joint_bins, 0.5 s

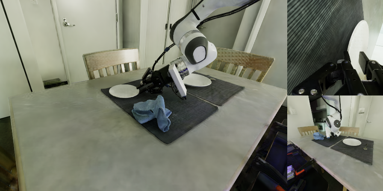R joints -32 51 35 -110 94 155 -67, 666 108 31, 51 67 -54, 33 43 84, 22. Camera 214 506 320, 65 -60 -47, -66 -75 6

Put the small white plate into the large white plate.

128 129 129 129 128 129 128 64
